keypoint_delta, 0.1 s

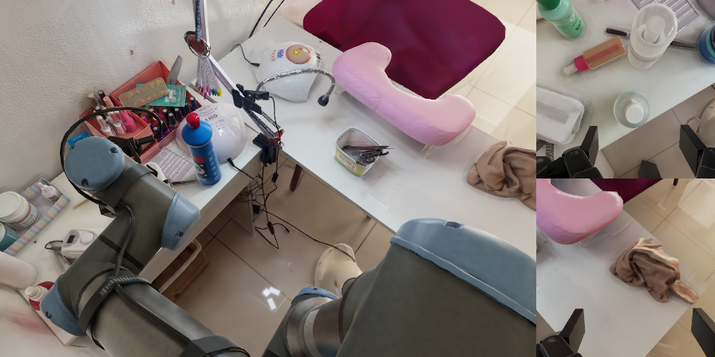R 648 456 358, -2 89 45, 100 -1 7, 88. L -265 707 325, -9 97 24, 93 0 36, 71. Camera 867, 0 87 49, 100 0 0

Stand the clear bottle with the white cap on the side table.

L498513502495500498503500501
